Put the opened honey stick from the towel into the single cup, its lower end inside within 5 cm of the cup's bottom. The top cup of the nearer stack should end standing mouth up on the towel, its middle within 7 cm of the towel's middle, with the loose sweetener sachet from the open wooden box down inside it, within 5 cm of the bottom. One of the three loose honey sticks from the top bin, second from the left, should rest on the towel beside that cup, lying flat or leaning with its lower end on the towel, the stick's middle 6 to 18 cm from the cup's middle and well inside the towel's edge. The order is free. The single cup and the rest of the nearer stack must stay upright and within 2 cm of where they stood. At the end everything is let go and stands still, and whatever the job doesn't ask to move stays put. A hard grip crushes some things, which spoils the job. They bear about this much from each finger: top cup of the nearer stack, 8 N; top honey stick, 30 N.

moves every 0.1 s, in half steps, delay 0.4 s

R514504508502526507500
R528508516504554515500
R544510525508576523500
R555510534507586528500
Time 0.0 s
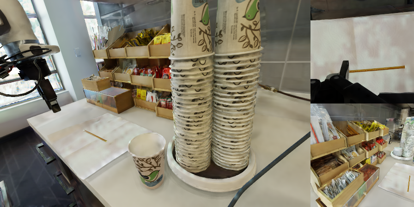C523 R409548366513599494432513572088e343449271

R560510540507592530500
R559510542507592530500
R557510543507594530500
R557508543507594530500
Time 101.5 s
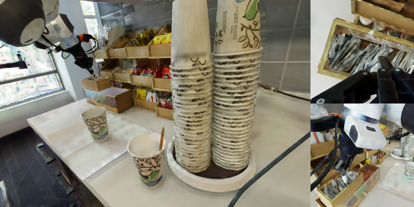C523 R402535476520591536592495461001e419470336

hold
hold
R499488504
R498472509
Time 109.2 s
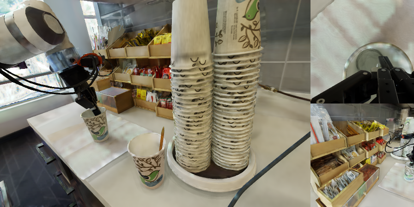C523 R442557372525597502511499401001e418473253

R490524507
R491522508
R491516508502498501514
R491510508502498501509
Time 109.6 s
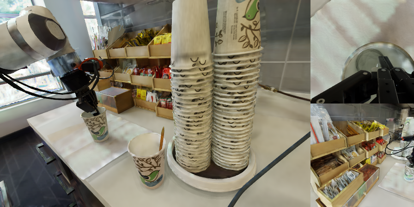C523 R442560372525597502511499401001e418474253

R490506510502498501506
R490506510
R490506507
R492506507
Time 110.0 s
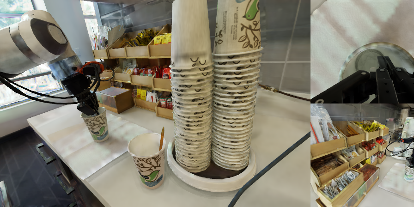C523 R442562372524597502511500401008e419474253

R494504505
R496502505
hold
hold
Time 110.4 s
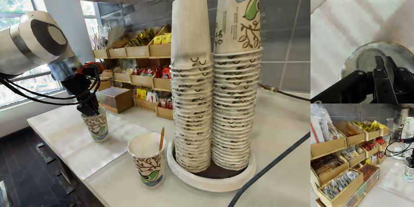C523 R441563372524597503512500401010e419474253

hold
hold
hold
hold
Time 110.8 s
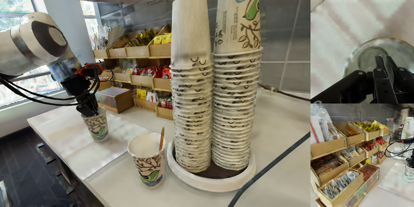C523 R440563373524597503512500401010e419474253

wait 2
R502458501
R502420501
R500384520498498493500
R500366533497494488500
R500370563494486478500
R499380587491482468500
R499388604488480463500
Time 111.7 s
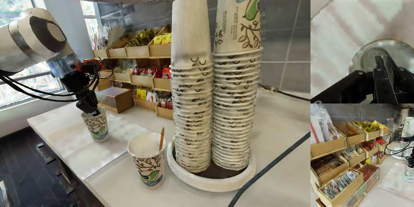C523 R441558374525597504512501401010e419474254

R503390612485480456500
R512388617485482451505
R518384616486482449505
R522384617486484449500
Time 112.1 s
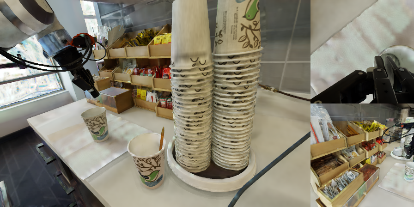C523 R440540385534593509518503402010e419470259

R525382616486484449500
R532386620487486450500
R540390623488488453500
R547406613490490460500
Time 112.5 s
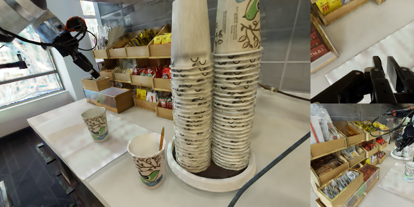C523 R439526403552585513529497404015e417459276

R551418601491492466500
R550426590493494470500
R543442563492498477500
R544446561493498480500
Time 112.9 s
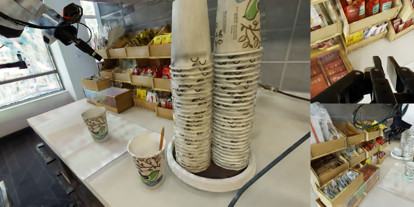C523 R440511422567572517536488408015e408450291

R545448564493498480500
R549446572493498480500
R540452553493500482500
R536442542496502482500e432494557
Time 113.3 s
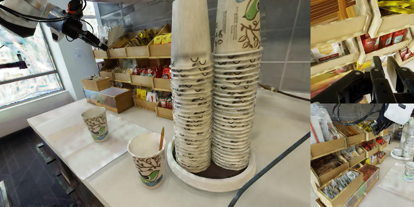C523 R444503435575563520539482410015e398446303

R528448529496504482500
R530458540494502485500
R541472546492500487500
R540494540492500494500
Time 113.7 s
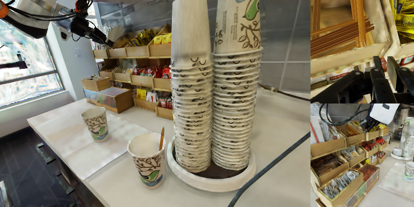C523 R449498446578558523542479412015e389444313

R540514543492500501500
R540524540490500503500
R537526538489500502500
R530528533488500503500
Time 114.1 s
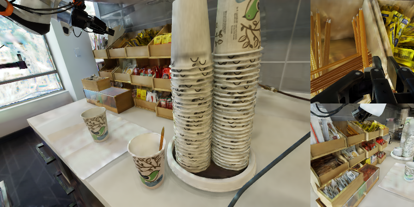C523 R451486454585546525540475412015e387445318

R526530525489500504500
R524532521489500504500
R524532515489502504500
R523534512488502503500
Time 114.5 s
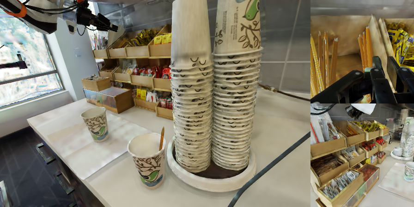C523 R455482461587542527540474412015e394448323

R522536511488502503500
R522538511488502503500
R521540508488504506500
R520542503488504506500
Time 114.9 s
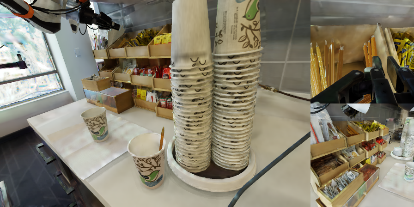C523 R456481464587540529541473413015e397451326

R518544499488504506500
R515546496488504506500
R515546494488504506500
R515546494488504506500
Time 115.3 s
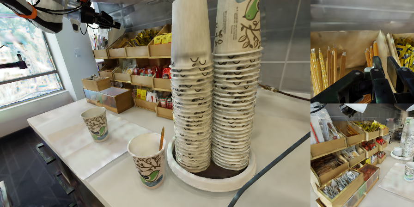C523 R457479467587539529542472413015e398452327

R512542497491504506500
R510530500494502505500
R504514501
hold
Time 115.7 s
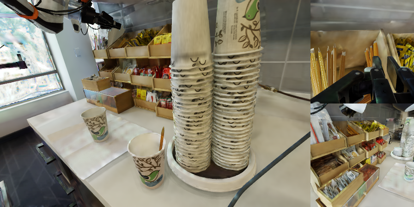C523 R458481467587540528541471414015e399453328

R498492499
R497490498
R497494498
R498496496
